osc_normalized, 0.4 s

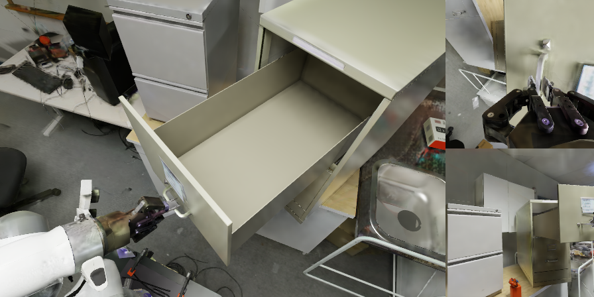R 257 -136 536, 78 -40 -48, 44 -20 88, 12. Camera 98 -350 1105, 52 25 -81, 43 -90 -1

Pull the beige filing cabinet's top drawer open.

[0.025, -0.010, 0.007, -0.007, 0.032, -0.029, 0.30]
